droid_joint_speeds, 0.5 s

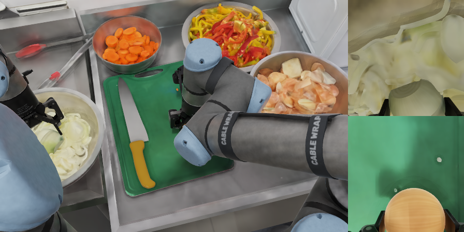R joints -52 -92 -133 -45 90 38, 388 -144 35, -1 1 -100, 0 -100 -1, 76. L joints -73 -99 -114 -79 87 -8, 416 255 80, -34 -15 -93, 42 -91 0, 71. Camera -9 11 811, 49 -12 -86, -23 -97 0

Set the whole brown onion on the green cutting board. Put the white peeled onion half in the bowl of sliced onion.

[0.00, 0.00, 0.00, 0.00, 0.00, 0.00, 0.00, 0.00, 0.00, 0.00, 0.00, 0.00, 0.00, 0.00]
